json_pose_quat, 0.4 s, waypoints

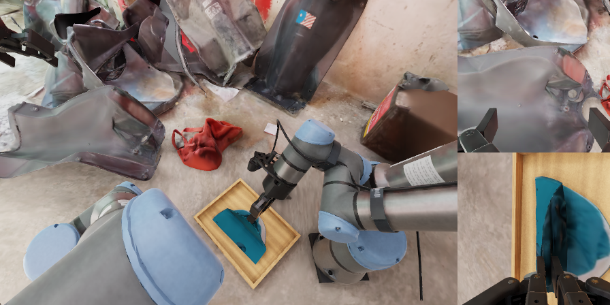R 99 -95 98, -37 44 -82, 57 -60 -57, 9. L 366 405 425, 46 0 -89, -2 -100 0, 87. Camera -109 0 755, 55 -5 -83, -5 -100 2
{"right": {"position": [0.099, -0.095, 0.098], "rotation": [0.284, -0.888, -0.349, 0.094], "gripper": 0.009}, "left": {"position": [0.366, 0.405, 0.425], "rotation": [0.000, 0.972, -0.008, 0.235], "gripper": 0.087}}

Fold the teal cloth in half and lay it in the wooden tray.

{"right": {"position": [0.107, -0.106, 0.090], "rotation": [0.297, -0.884, -0.347, 0.101], "gripper": 0.000}}
